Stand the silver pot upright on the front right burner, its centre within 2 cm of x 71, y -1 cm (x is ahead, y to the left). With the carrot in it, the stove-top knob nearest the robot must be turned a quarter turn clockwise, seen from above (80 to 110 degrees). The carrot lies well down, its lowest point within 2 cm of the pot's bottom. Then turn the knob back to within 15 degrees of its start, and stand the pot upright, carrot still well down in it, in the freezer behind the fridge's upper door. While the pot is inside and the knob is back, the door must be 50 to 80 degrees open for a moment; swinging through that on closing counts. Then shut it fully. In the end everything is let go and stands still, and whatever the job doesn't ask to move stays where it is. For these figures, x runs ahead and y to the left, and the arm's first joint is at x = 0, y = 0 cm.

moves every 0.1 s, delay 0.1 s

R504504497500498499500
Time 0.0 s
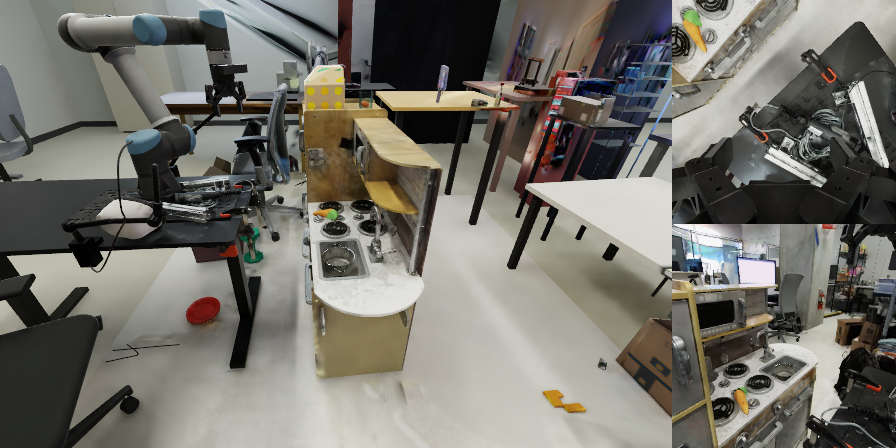C532 R405559536501600500439501421085

R508508494500496499500
R519520487500490498500
R528529481501486497500
R539541473501480495500
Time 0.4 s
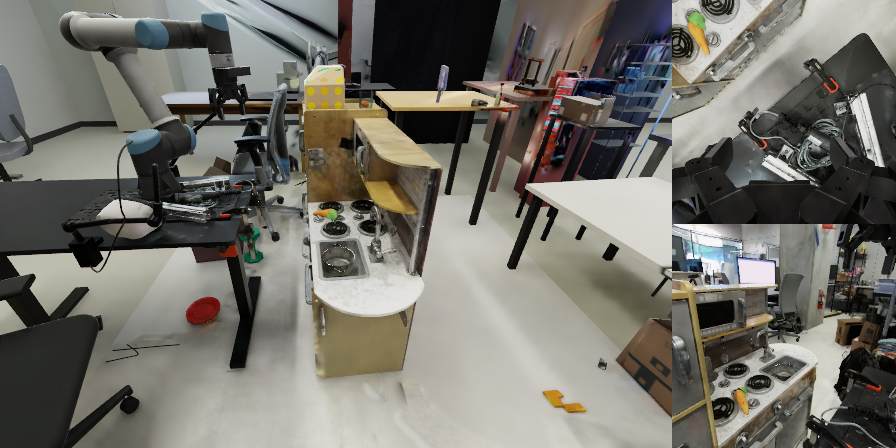C532 R412565532504600500448502415085

R544546469502478494500
R547550467501476494500
R547551467501476494500
R547551467501476495500
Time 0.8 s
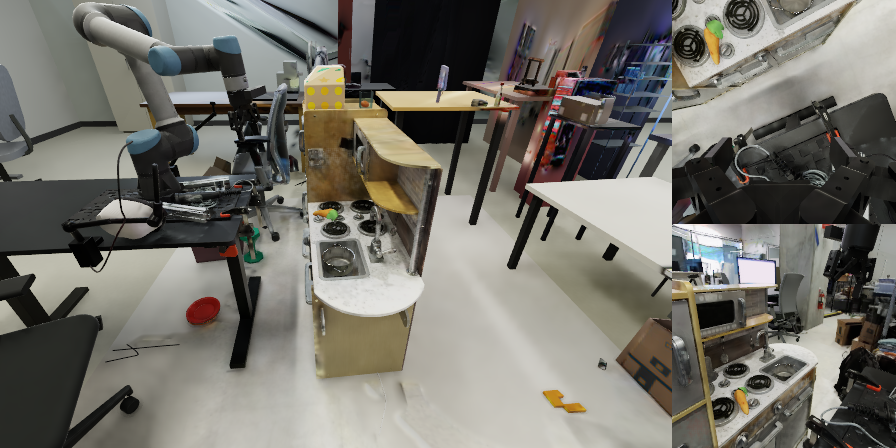C532 R429581520512599504475506404085

R546551467502476495500
R546550467502476494500
R547550467501476494500
R548550467501476494500
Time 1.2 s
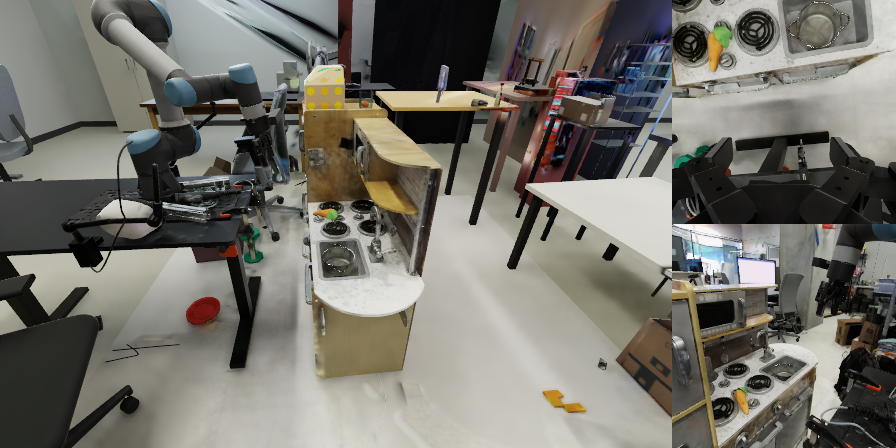C532 R446599508518598510505509401085

R548549467501475494500
R548549467501475493500
R548549467501476493500
R548550467501476494500
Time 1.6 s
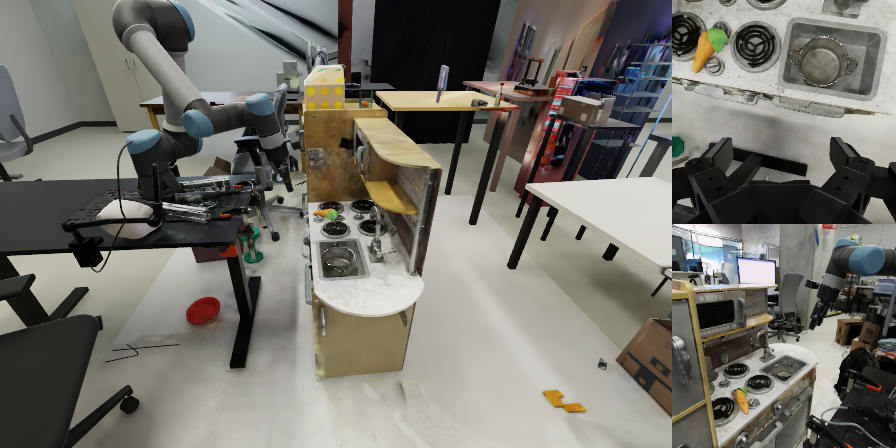C532 R464616496522596516536507407085

R547549467501476494500
R547549467501475494500
R547549467502476494500
R544546469502478494500
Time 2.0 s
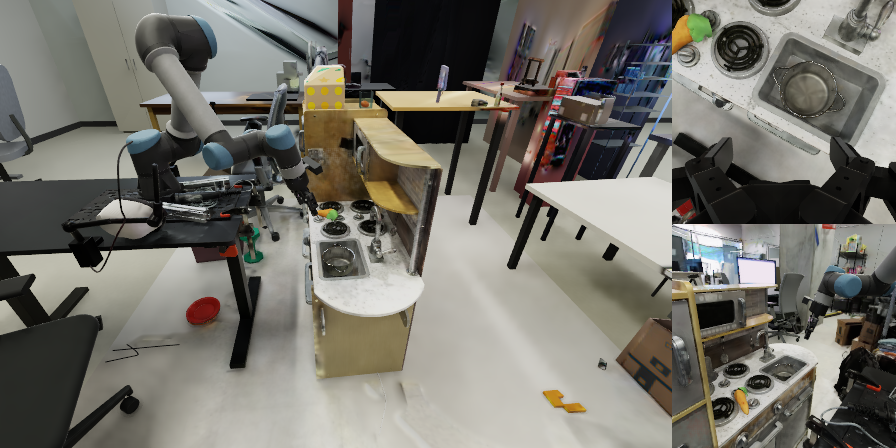C532 R482633484523594525564504423085

R540543472501480495500
R531535478501483496500
R525529482501486497500
R515519489501491498500
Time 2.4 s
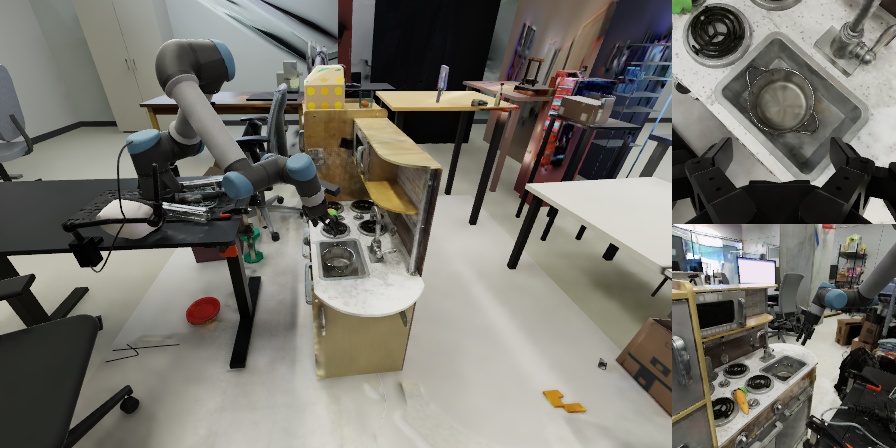C532 R495646475523592531579501439085

R510514493500494499500
R503508497
R501505499
R498503501
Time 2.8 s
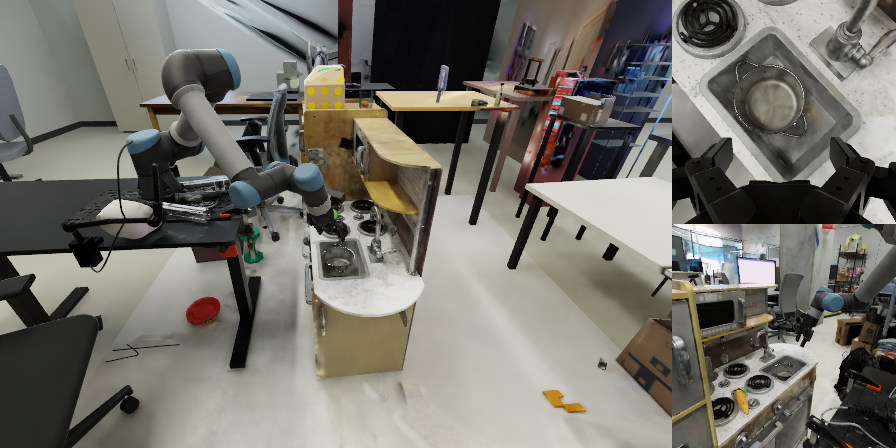C532 R498649472522592532582499443085

R498503501
R498503502
R498503502
R498502501
R499502501
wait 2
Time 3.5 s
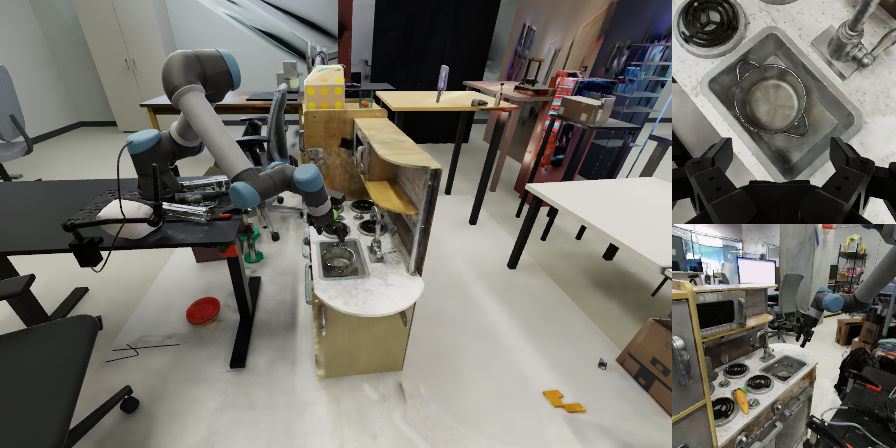C532 R498649473522592532583500444085

hold
hold
R503506501501500499460
R507511502501500499460
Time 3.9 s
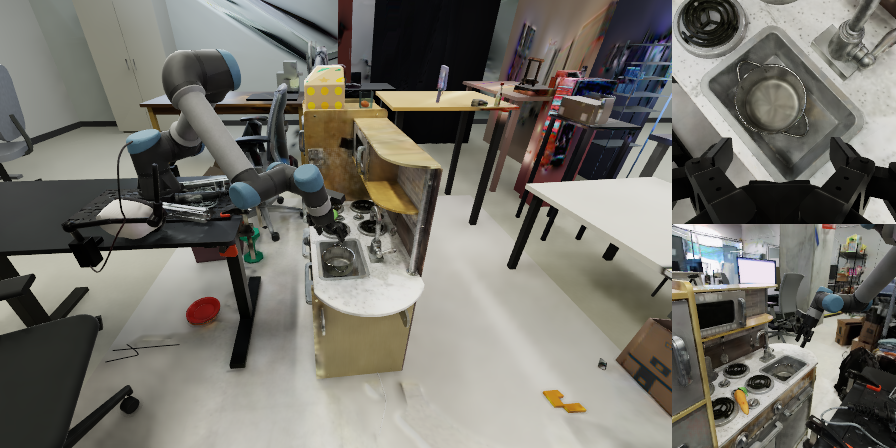C532 R498650473522592532583500444085

R518526505502499499460
R527537507503498498460
R534548509504498497473
R536551509503498497484
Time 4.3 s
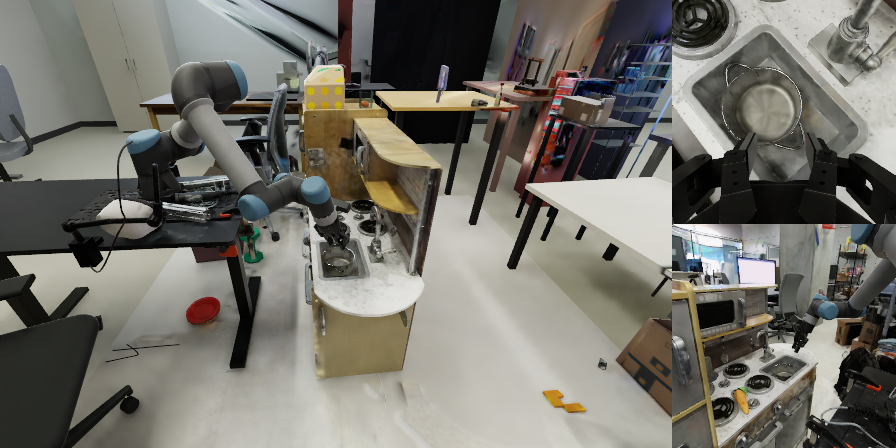C532 R506662475523590536584501445031

R530545510502499498500
R523538510
R512524508
R509516506
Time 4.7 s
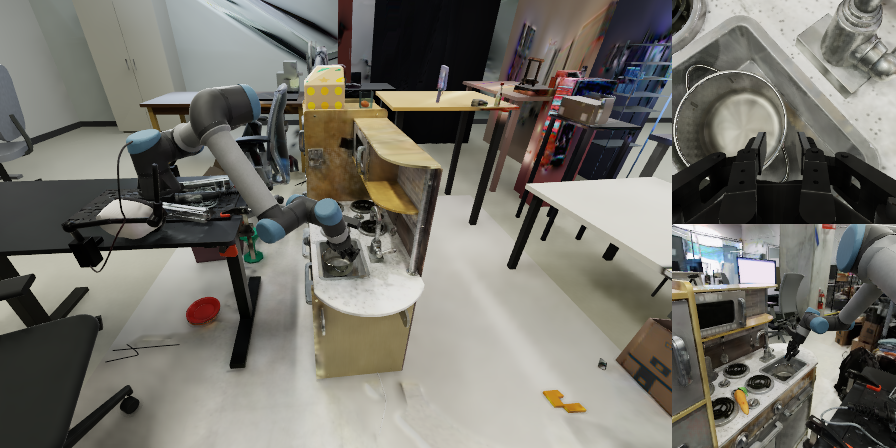C532 R514677479524589538584501446028

R504506503
R504502501
R502499500
R502499500
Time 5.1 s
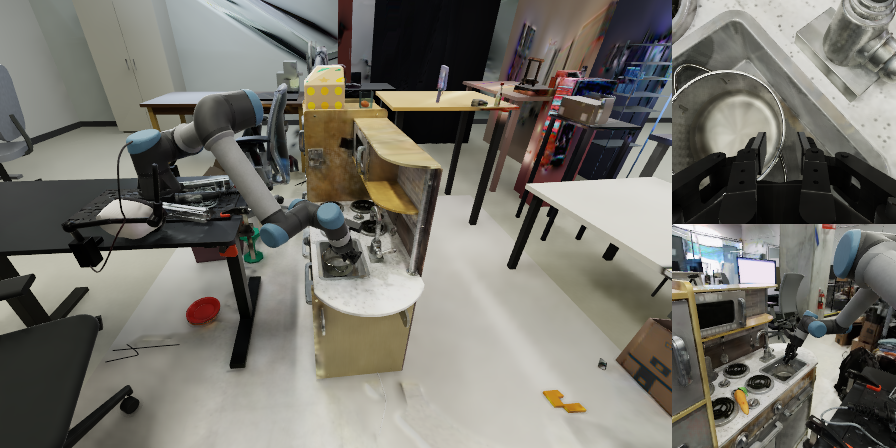C532 R515679480524589538584500446028

hold
R502499500
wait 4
R501503501
R502507503
R503513506
R504515507
R505516507
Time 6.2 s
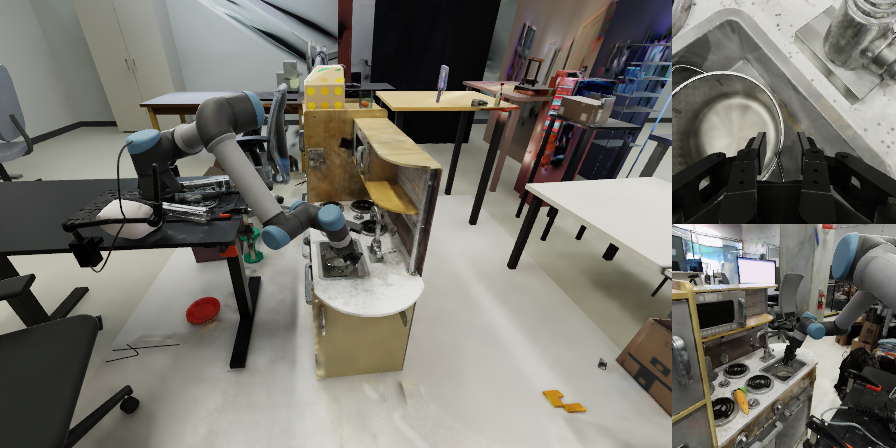C532 R516683481524589538584500446028

R505516507
R504514506
R503511505
R501505502
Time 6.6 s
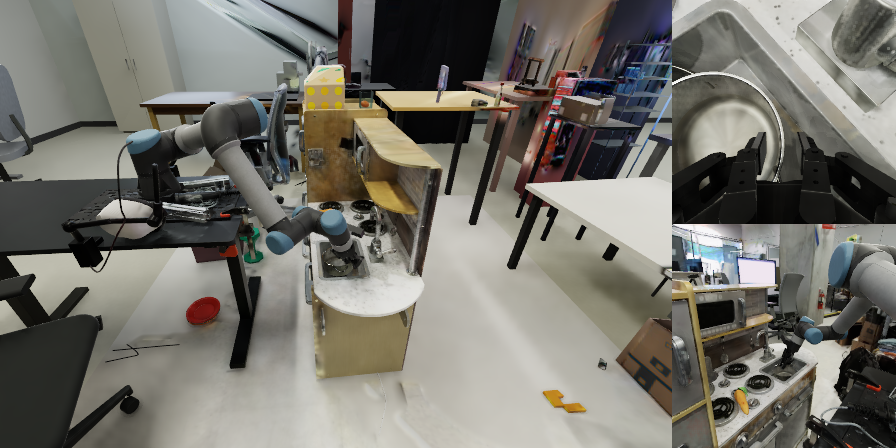C532 R518688483524589538584500446028

R500502501
hold
hold
R500500500501499500472
